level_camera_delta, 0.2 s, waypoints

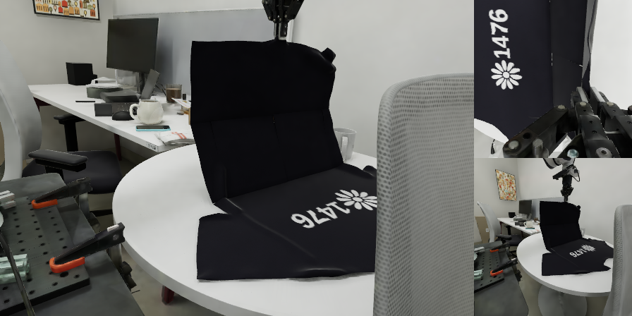R 105 -38 819, 4 100 -1, -57 3 82, 9. Camera 345, 2 33 94, 100 -6 0

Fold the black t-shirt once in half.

R492492485501496505491
